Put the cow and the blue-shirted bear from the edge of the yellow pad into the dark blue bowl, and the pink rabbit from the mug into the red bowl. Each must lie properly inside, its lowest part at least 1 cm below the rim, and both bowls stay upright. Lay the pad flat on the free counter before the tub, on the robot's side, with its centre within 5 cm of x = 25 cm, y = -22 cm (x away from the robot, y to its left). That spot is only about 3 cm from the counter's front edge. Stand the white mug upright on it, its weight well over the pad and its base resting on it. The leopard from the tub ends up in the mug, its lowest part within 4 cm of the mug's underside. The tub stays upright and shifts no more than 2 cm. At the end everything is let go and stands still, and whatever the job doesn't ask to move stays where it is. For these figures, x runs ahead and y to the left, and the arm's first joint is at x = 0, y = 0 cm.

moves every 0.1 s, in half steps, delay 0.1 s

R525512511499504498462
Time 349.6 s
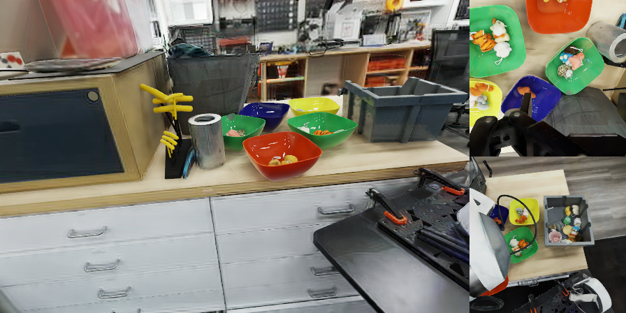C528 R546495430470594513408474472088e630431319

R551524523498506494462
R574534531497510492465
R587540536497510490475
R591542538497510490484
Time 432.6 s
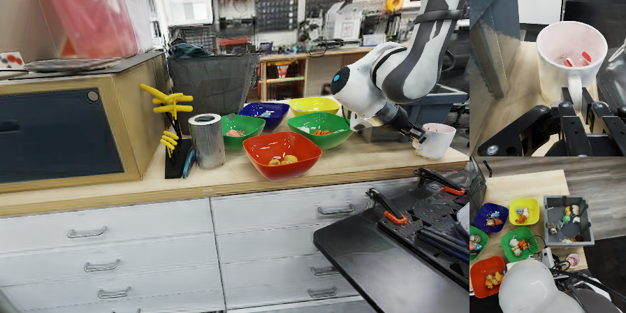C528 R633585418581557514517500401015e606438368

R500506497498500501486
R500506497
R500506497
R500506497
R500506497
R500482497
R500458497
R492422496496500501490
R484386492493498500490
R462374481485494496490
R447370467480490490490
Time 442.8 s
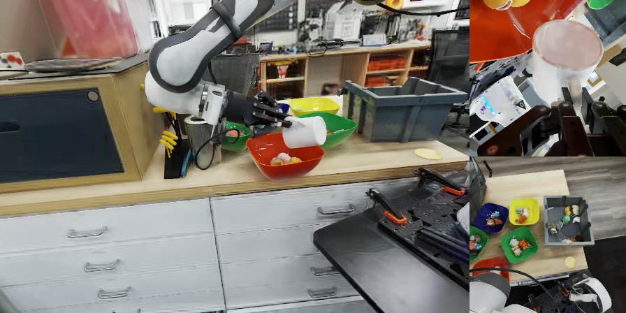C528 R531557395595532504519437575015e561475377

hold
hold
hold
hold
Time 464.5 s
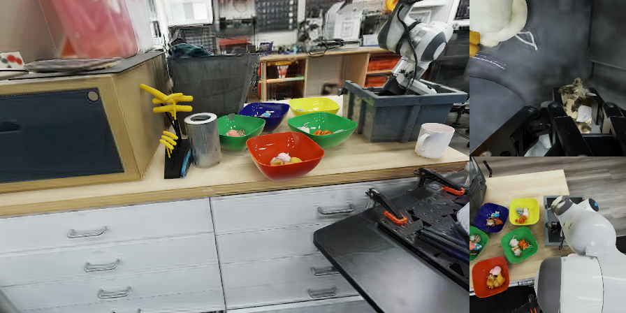C528 R624587473455589502411455502032e626448387

R520328466492472479490
R512328462491466470490
R508334463490462465490
R508360460489460464490
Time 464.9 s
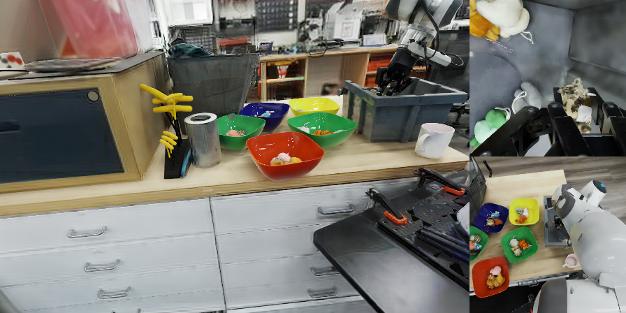C528 R627563470467594492407466488032e625440376

R511382457489460464490
R518412453488460462490
R522430452488458462490
R523446449488458462490
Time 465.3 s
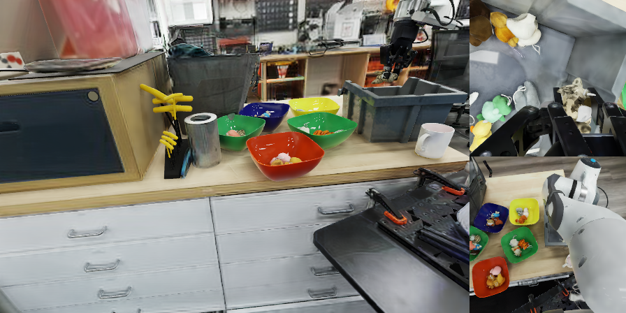C528 R629548465487597482407481469032e623436368

R521456448489458464490
R520462446490458463490
R519468444490456463490
R516474440492454464490
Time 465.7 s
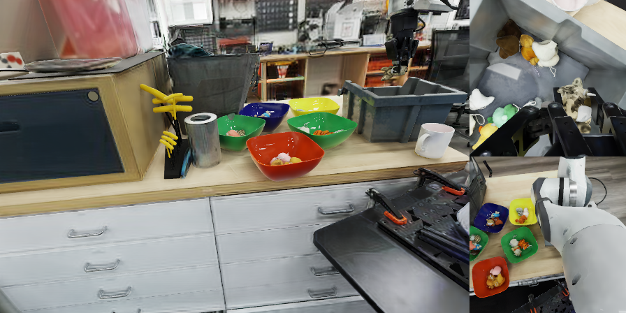C528 R633543460509597476413496450032e622434364

R515480435490454465490
R514484431490452465490
R517486428490452465490
R517488428490450465490
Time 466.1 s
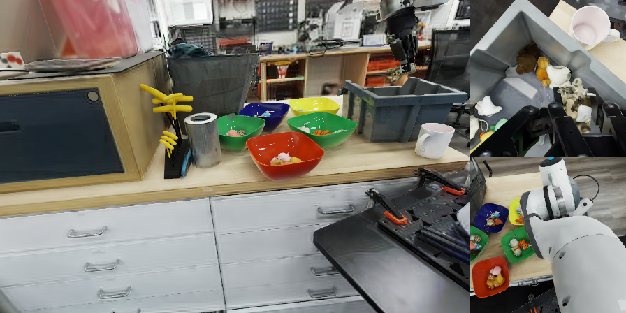C528 R636541453532591475426507433032e621433359

R517490428491450467490
R517490428491450467490
R516488430491450467490
R516488430491450467490
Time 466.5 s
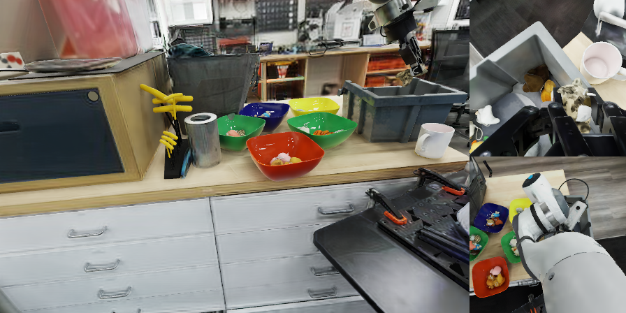C528 R640542445552583479445514418032e620431353

R516488430493450466490
R517488431493450466490
R517488431493450466490
R517488431490450465490
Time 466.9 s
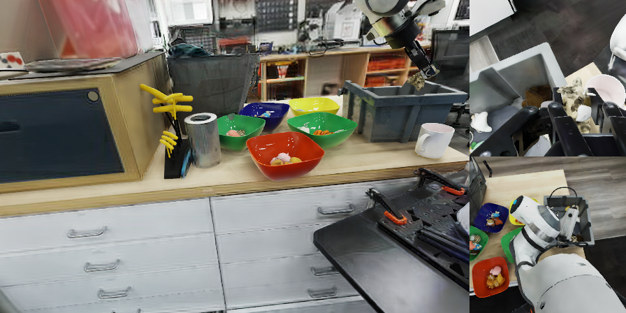C528 R643541438569571488467516407032e621430347

R515488432490450465490
R513492436492448464490
R513498439493448466490
R512506442493448466490
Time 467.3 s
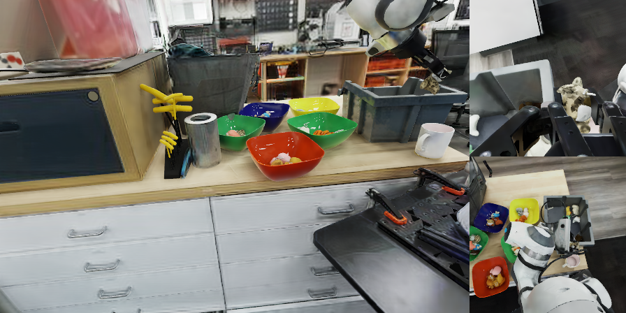C528 R645542431582558502492514401032e621429340

R511514447493450466490
R509532454493450466490
R503546463494452467490
R499540474498462477490
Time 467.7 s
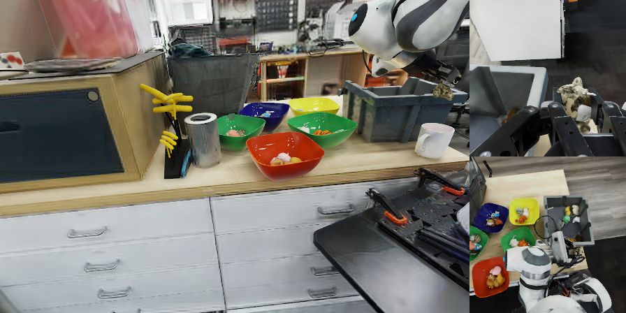C528 R648546425588543518517507402032e621429338

R494544485498470484490
R491542494499476488490
R489542498499478491490
R487542499500480493490
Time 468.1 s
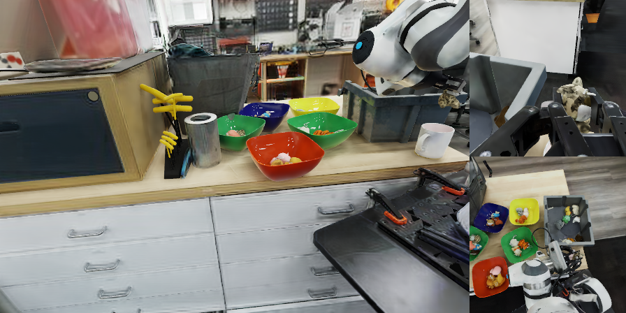C528 R649550423589536527528503404032e619429341

R487538499501482494490
R487534499501484494490
R486528498500486497490
R488526497500486497490
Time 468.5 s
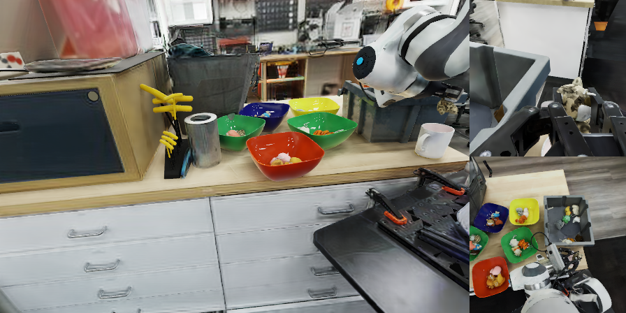C528 R649555423589533531533501406032e617430346

R488524497500486497490
R488524497500486497490
R489518495502490499490
R489514495502492499490
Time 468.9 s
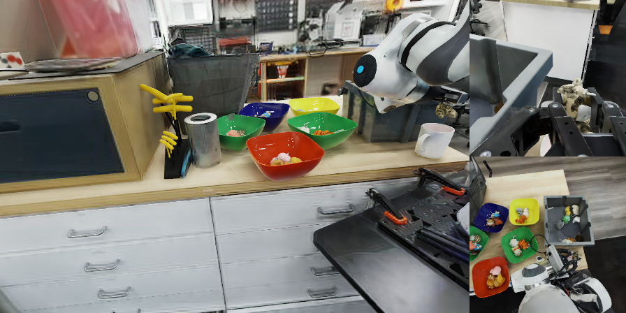C528 R649557423589532534536499407032e616430350

R489508495503492500490
R489504498503492500490
R489502498503492500490
R489502498503492500490
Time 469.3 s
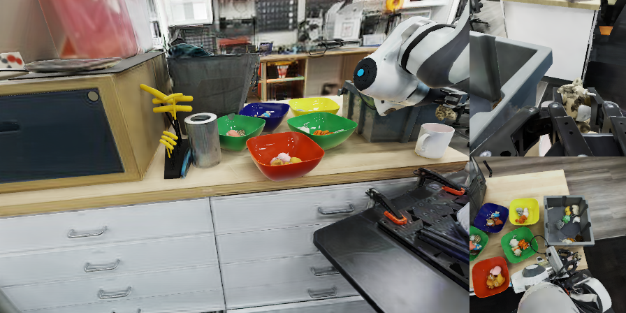C528 R649558423588532534536499407032e615431351

R489502495503494500490
R494502495
R498502497
R500500497
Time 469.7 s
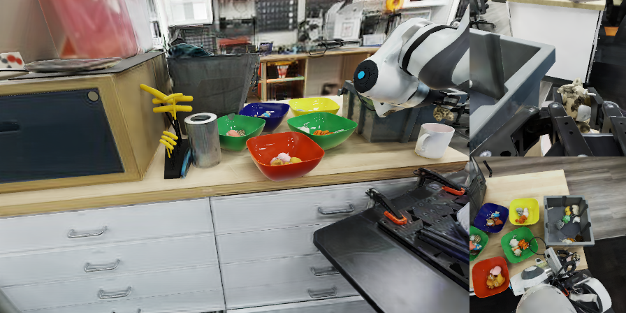C528 R647559423588531537539500408032e615431351

hold
hold
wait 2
R501522504
R501542509
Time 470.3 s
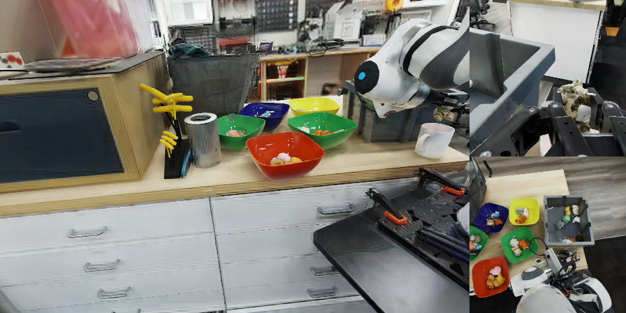C528 R647559423587531537539500408032e614431352

R500558510
R501560509
R501560512
R501556514
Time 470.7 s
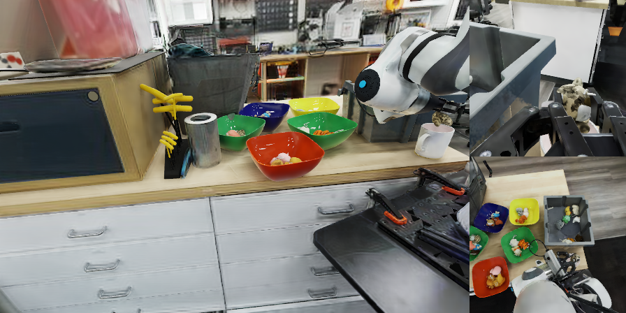C528 R647564422587531539540501408031e613432357

R502550513
R504546512
R504542509
R505534511
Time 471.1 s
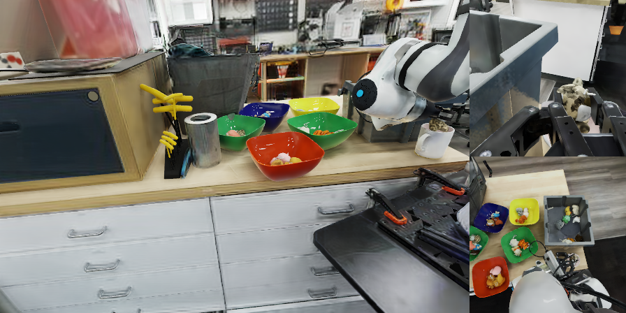C528 R647569423587531539541501409031e610435363

R505532511
R505532511
R507530510
R509526509
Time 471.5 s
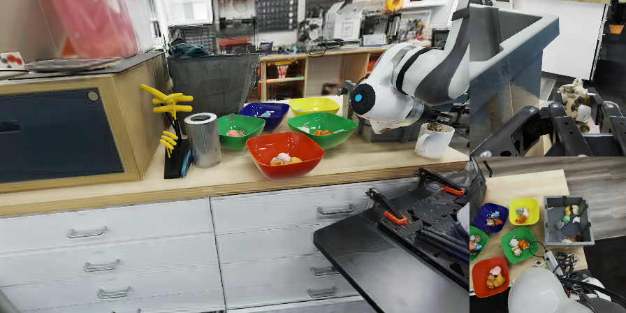C528 R646571423587531539541501409031e609436366

R509524509
R509520509
R509516509
R509514509
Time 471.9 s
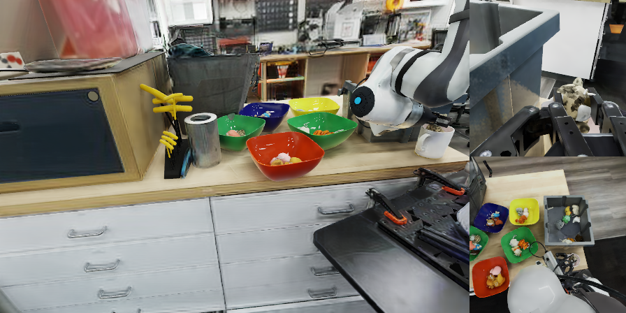C528 R646572423587531539541501409031e609437368

R509514509
R507514507
R505512504
R501508502
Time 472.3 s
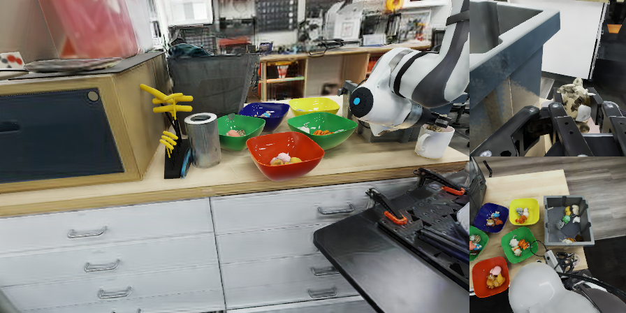C528 R648573424588531537539500408031e609438369

R500504500
hold
hold
hold
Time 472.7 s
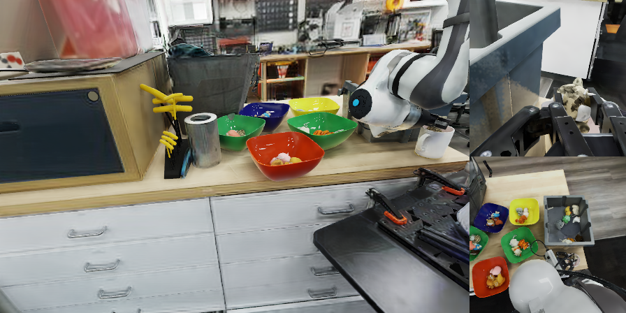C528 R648574424588531537539500408031e608439371

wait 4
R499496498
R499496498
R499496498500500500518
R499496498500500500518
R499496498500500500518
R500498497500500500511
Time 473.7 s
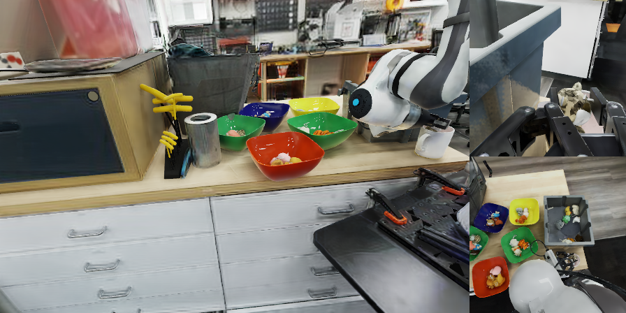C528 R647574425588531537539500408047e608438371

hold
R499500496
hold
hold
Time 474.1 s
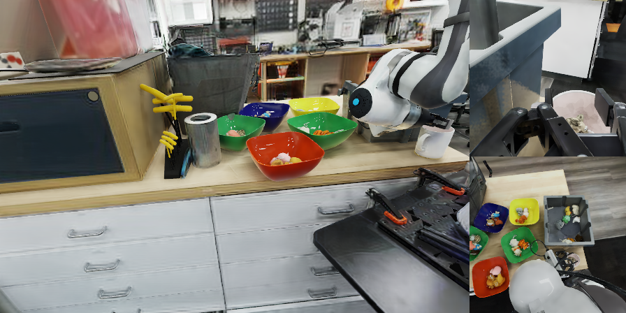C528 R648574424588531537539500408049e608438370

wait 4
R487474495
R475450489
R459412473
R446380460
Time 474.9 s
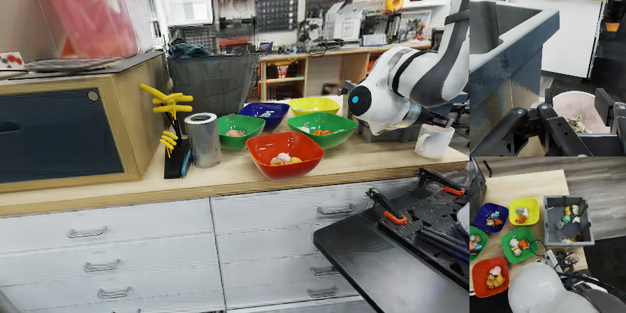C528 R645571423588532536538501407049e610436364

R446364455
R453360452501496494500
R472388461501498494500
R488420469501498494500
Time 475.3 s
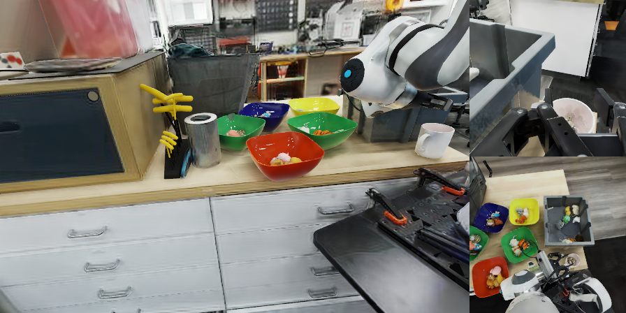C528 R636555418587534537539501408049e614430345

R500452480500500493500
R508470487499502491500
R507482490499502491500
R505486494499502491500
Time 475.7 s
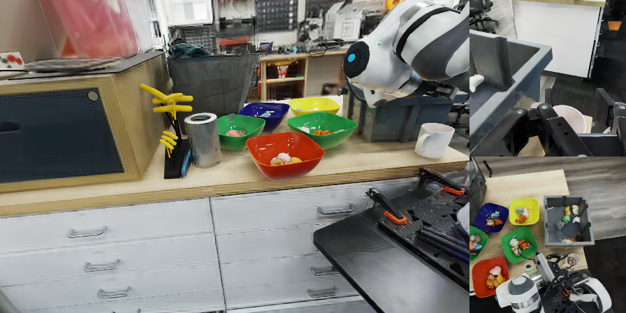C528 R636550416586534538540503408049e618429335

R504486495497502492500
R502484496499502491500
R500486497498502494500
R498490501
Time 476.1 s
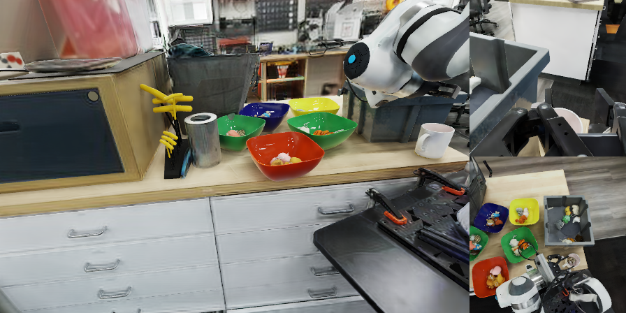C528 R637549415587532537539501408049e618429335

R497494502
R498496504
R498498504
R498500504
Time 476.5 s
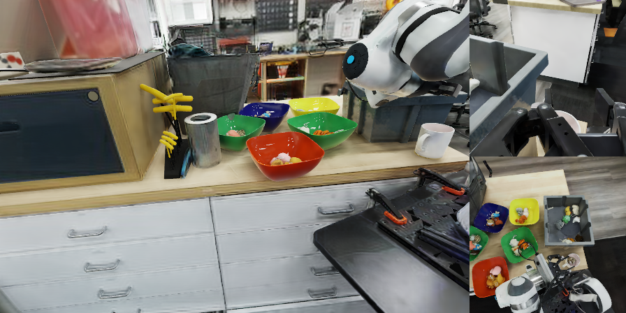C528 R636548415587531537539500408049e618429335

hold
hold
hold
hold
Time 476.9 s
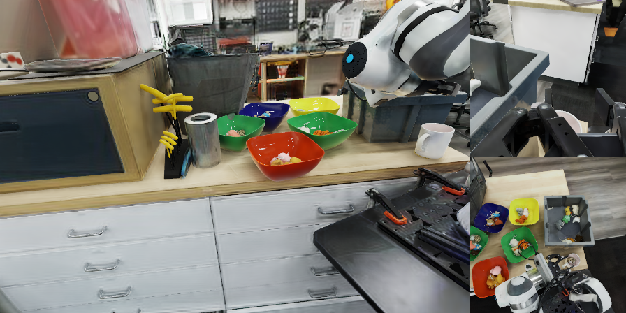C528 R636548416587531537539500408049e618429335

hold
hold
hold
hold
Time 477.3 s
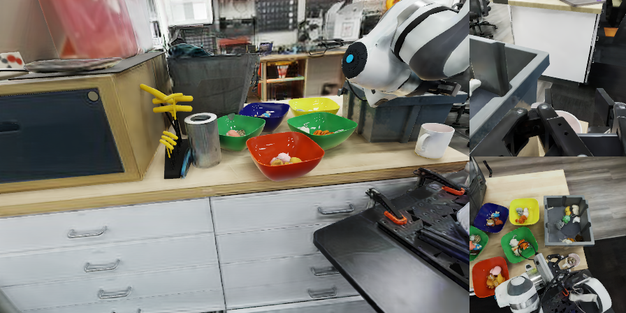C528 R636548416587531537539500408049e618429335

hold
hold
hold
hold
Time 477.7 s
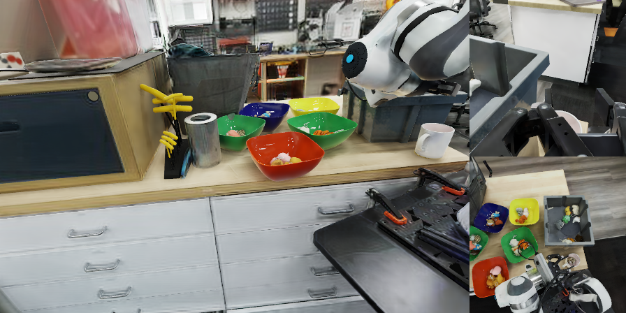C528 R636548416587531537539500408049e618429335

hold
hold
hold
hold
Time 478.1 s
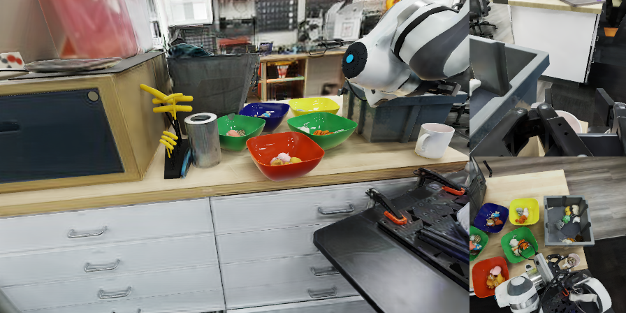C528 R636548416587531537539500408049e618429335

done
